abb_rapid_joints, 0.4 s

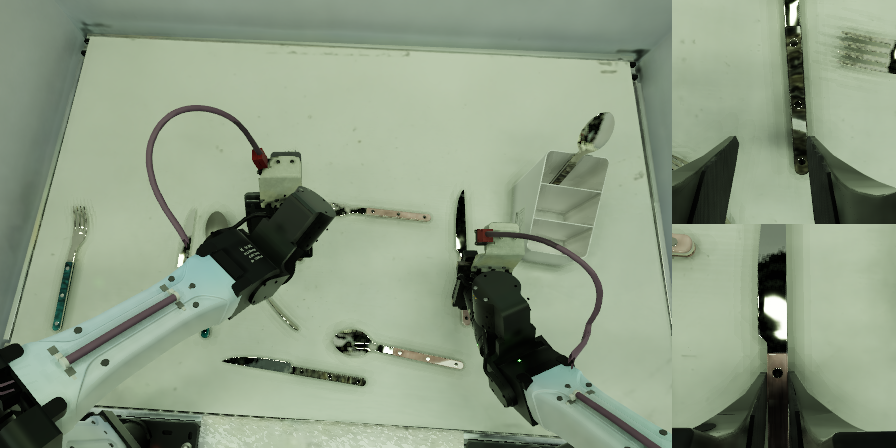R joints 25 85 18 28 19 15, 305 -213 19, 81 2 -59, 3 -100 0, 12. L joints -41 102 64 -24 -28 -38, 340 97 65, 62 8 -78, 9 -100 -3, 43. Camera 157 -4 749, 28 2 -96, 6 -100 -1
T_ROB_R: MoveAbsJ [25.3,84.9,18.4,27.9,19.1,14.8], vmax, fine, tool0;
T_ROB_R: g_MoveTo 12.0;
T_ROB_L: MoveAbsJ [-40.7,102.1,63.9,-24.0,-28.4,-37.8], vmax, fine, tool0;
T_ROB_L: g_MoveTo 43.0;

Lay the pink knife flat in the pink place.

T_ROB_R: MoveAbsJ [24.6,85.3,18.3,28.9,19.0,14.5], vmax, fine, tool0;
T_ROB_R: g_MoveTo 0.0;
T_ROB_L: MoveAbsJ [-41.0,102.8,65.5,-21.8,-29.7,-38.5], vmax, fine, tool0;
T_ROB_L: g_MoveTo 43.5;
